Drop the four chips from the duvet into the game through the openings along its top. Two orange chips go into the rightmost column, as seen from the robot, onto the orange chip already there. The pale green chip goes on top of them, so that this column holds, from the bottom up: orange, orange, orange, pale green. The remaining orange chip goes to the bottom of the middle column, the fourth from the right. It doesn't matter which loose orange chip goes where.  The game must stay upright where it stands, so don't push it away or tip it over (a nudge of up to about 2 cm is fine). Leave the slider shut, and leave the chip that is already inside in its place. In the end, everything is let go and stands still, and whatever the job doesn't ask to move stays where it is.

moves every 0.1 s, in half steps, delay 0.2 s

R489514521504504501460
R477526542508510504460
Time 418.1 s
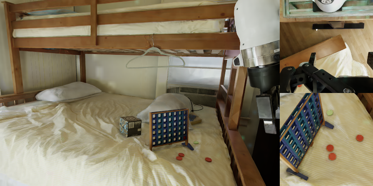C511 R590539349530595493429518431089e667460288

R468540565514518503461
R467550578518524504471
R471550579520526503480
R469550579522528503489
R469550579524530502500
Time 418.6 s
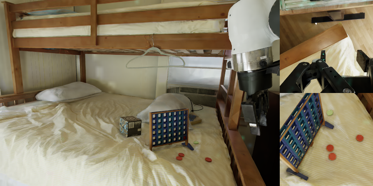C511 R585544357526597497424519438053e663457290

R470546577524528502500
R469548579524528502500
R467548580525528504500
R468546577525528504500
R468548577525528504500
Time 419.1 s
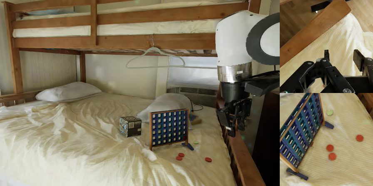C511 R578553370522597506414522455047e653453295

R467550580525528504500
R468548577522528503500
R467548578522528503500
R463546581523530504500
R460542578523528504500
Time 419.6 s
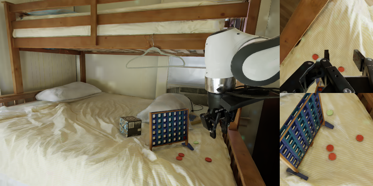C511 R572562383520597517407524473047e642450302

R457544581521528505500
R455546582521528505500
R456546580521528505500
R455550580522528507500
R453552581522528507500
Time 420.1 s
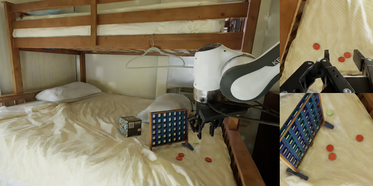C511 R566570397521594527403523493047e632448313

R454552578520528508500
R452554579520528510500
R453558581520528510500
R454556578520528510500
R456562578519528510500
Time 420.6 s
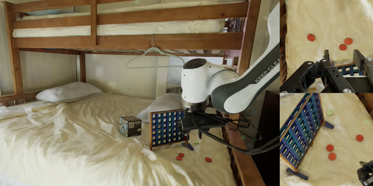C511 R560579410523590537403519513047e624450331

R460566578520530510500
R468564577520530508500
R476570568521528505500
R481570558520526503500
R485566548520524503500
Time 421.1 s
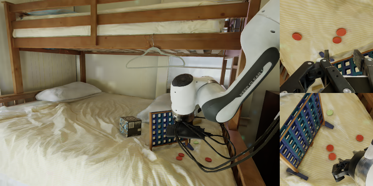C511 R554591422523586545405510530047e617456349

R489556540518522502500
R491536533513516502500
R495526527513514502500
R498520524515514501500
R501518521515512501500
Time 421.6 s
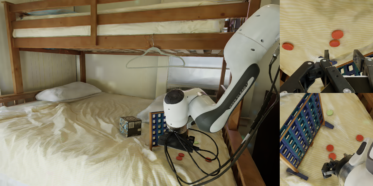C511 R552602428527583549410504543047e611464360

R502518516515512499500
R502516516513510500500
R502514516513510500500
R502514516513510500500
R502512516511510500500
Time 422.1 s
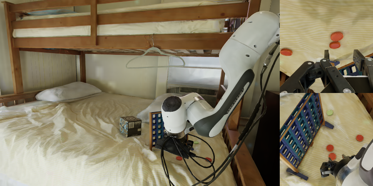C511 R552606430529581551413500549047e608467362

R501508515510506498500
R501502515508504497500
R500498513506502498500
R500496513506502498500
R500494513506502498500
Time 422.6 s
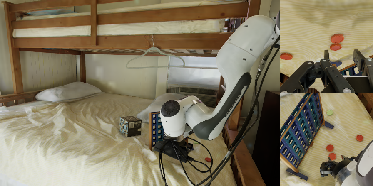C511 R553609430530580553415497552047e606469364

R502496510506502498500
R501496508
R499498504
hold
hold
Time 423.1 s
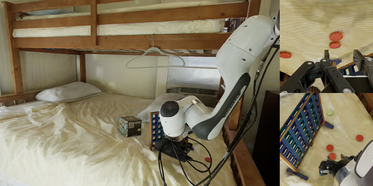C511 R553608432531578554415497553047e606469364

hold
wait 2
R505520509499500496500
R510538516498500494500
R507538514498500494500
R506544517495498491500
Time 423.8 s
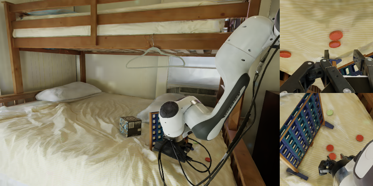C511 R553609432532578554415497553047e605470364

R504542516494498489500
R504538516493498488500
R501532515493498488500
R500528513495498491500
R501524508494498494500
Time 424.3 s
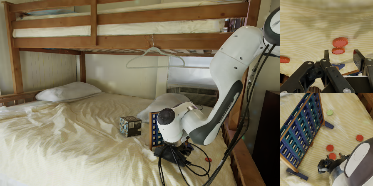C511 R555616435536577553416502554047e603475369

R502520506494496496500
R502518506495496498500
R502516506
R500518506
R499514504
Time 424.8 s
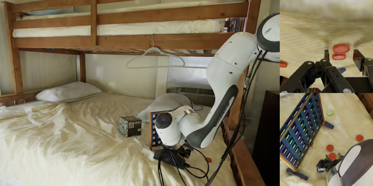C511 R556620437538576552416505554047e601479371

R496510501
R494506500
R494502500
R494502500
R496502499
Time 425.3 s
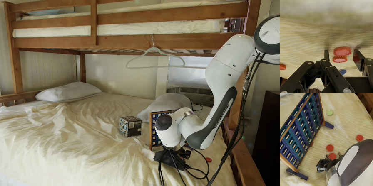C511 R557622437539576552416506554047e600480372

hold
hold
hold
hold
hold
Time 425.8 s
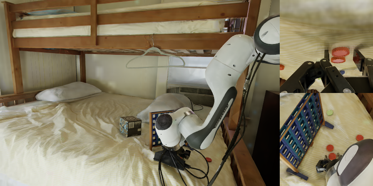C511 R556622437538577552415506552047e600480372

hold
R502500499499502498460
R502500499499502498460
R502500499500502500460
R501500497500502500466
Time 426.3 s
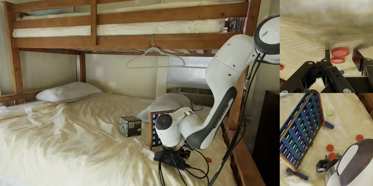C511 R556622437537577552415506552040e600480372

R501500497500502500471
R501500497500502500471
R501486497501506504471
R502472499501512508490
R502450499502522518490
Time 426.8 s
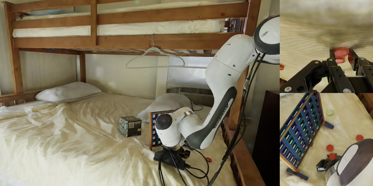C511 R556622437538577551415506553030e601480372

R502430499506532530490
R505416502507538538490
R513410500508542540490
R522412496506544540490
R527414492506544540490
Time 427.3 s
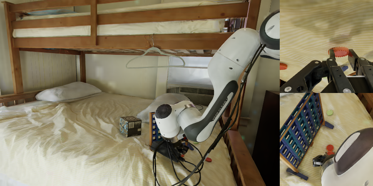C511 R554615439535581547425495566030e603476370

R530418494506544540490
R532420495506544540490
R533422497506544540490
R533424499508544540490
R533424499508544540490
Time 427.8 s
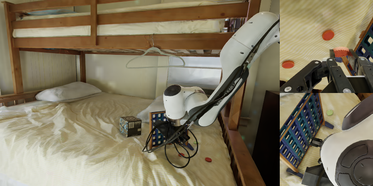C511 R556601443526587541449477583030e612467364

R533424499508544540490
R536426500506544540490
R537426502506546540490
R537428502508546540490e533458433
R537428503508546540490e529462432
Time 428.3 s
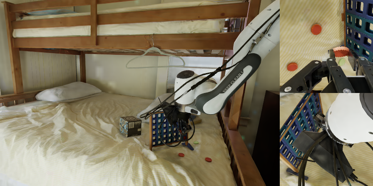C511 R559589447514591538480465592030e619460358

R535430502507546538490
R532430501507546538490
R529430502505546538490
R529432504505546538490
R529434511506546540490
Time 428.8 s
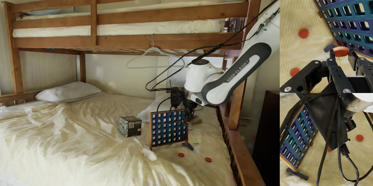C511 R563578452503592539512461591030e623455351

R531436514508546540490
R527440516507546538490
R520442514505546538490
R511448519505546538490
R507454525505548538490
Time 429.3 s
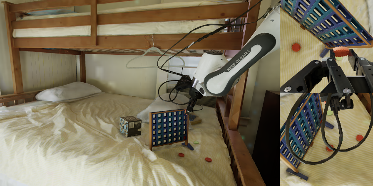C511 R568565460490590543548466581030e626453344

R503462533505548538490
R498470537505548537490
R493482528504538528490e455506487
R491490533505534526490e443510495
R488496538506530521490
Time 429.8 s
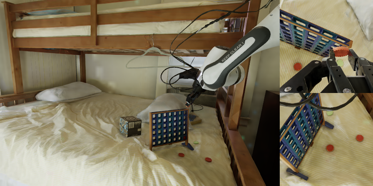C511 R570556467481585548573479565030e624452342

R493498541506524517490
R497500539505520513490
R498502529503514508490
R496504523502512510490e464514507
R495506521502514512490e464514507
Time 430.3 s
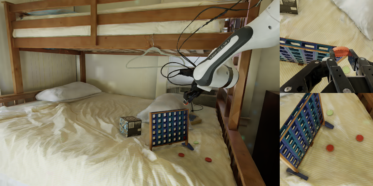C511 R569555473478581554585489551030e616454342

R493508522503516514490
R491510522503518514490
R490510520502516512490
R495508517503510508490
R500506513501506504490
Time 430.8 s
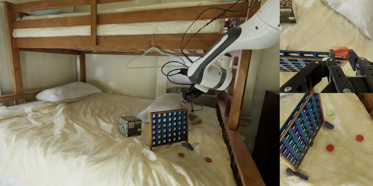C511 R568556476477579557591496542030e612456343

R501502508
R500500506
R499500504
R499500504
hold
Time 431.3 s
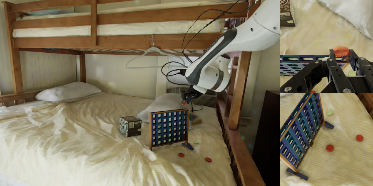C511 R568557477477578558592497539030e610457344

hold
hold
hold
hold
R502512499
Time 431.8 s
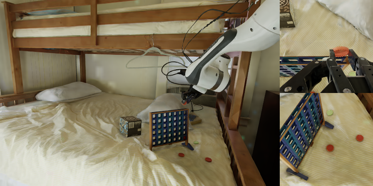C511 R568557478477578558592498539030e610457345

R504522501
R506522500
R509522501
R506520500
R506520500
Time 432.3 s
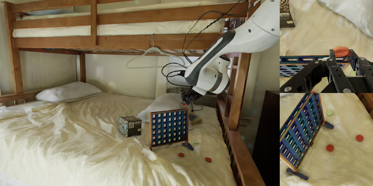C511 R568559478477578558593499538030e610457346

R504518501
R504518501
R504518501
R503516501
R503510501
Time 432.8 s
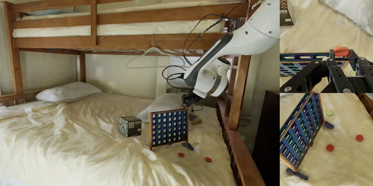C511 R569562477477578558593499538030e609458348

R501504502
hold
hold
hold
hold
hold
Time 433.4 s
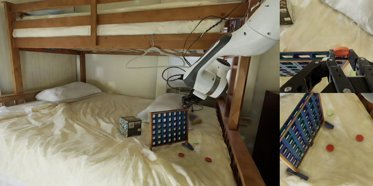C511 R569564477477578558592499538030e609459349

R500502500500500500518
R500502500500500500518
R500500500500500500518
R500500500500500500511
R505494485490490495500
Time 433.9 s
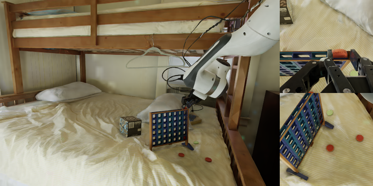C511 R569564477477578558592498539040e609459349

R513488470480480490500
R520490444469472486500
R525490421463468486500
R529500402460466485500
R531512391458464483500
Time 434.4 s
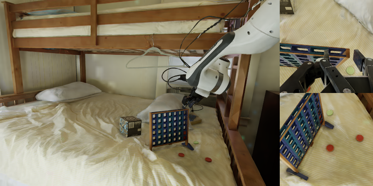C511 R571564476477584550588495548048e611458347

R534524388459462481500
R534532388462460478500
R533542392465458474500
R533548397469458473500
R531556404469458469500
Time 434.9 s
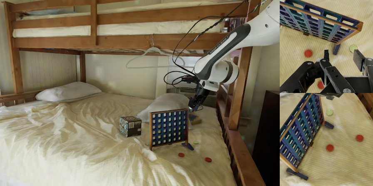C511 R575567462481595525573497568048e618454344

R531560410471460466500
R531566421474460463500
R532572431477462459500
R531576440480462456500
R530576447480462452500
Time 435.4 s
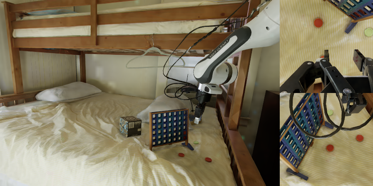C511 R579577447495600505553499585048e615455344

R527574452480464450500
R529572457482466449500
R531572463484466449500
R533568467485468448500
R529548479489476459500
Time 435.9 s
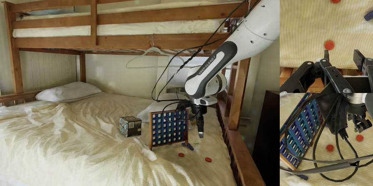C511 R581591437520598495531499595048e603461346

R528540488491480463500
R530530494490482465500
R530526494490484467500
R526520497494486470500
R523510498496490476500
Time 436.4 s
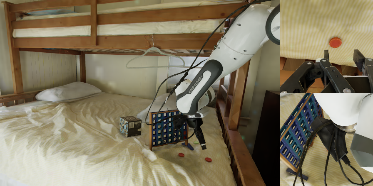C511 R584603432541591493516500599048e591469348

R521506499496490476500
R521502499494490477500
R522500501493490475500
R522502501495490474500
R522502503495488474500
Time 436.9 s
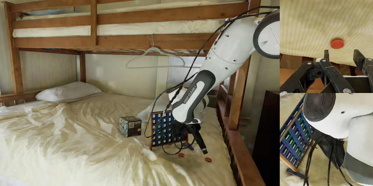C511 R586608432551586493510503599048e585475349

R520500503496490476500
R518494502497492480500
R516488503499496485500
R514482503500498487500
R515480501500498489500
